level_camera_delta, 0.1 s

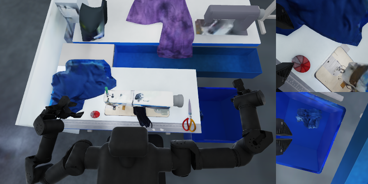R 696 1102 304, 21 96 19, 93 -26 26, 7. L -433 1082 232, 32 90 30, 68 0 -73, 77. Camera 1209, -1 95 31, 100 1 0

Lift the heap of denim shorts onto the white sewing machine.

R489492507502496503505 L491499508496502503491
